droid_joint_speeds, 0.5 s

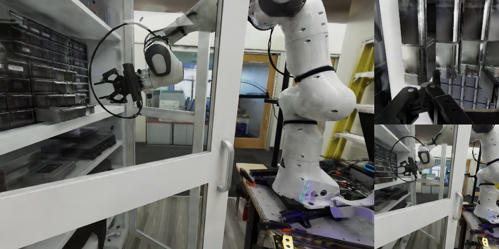R joints 4 14 -12 -109 144 158 -56, 765 -89 108, 96 8 -27, 27 1 96, 52. Camera 375 579 126, 4 -98 -20, -100 -6 5

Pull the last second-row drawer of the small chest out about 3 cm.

[0.06, -0.42, 0.01, -0.36, 0.08, 0.06, -0.13, 0.00]
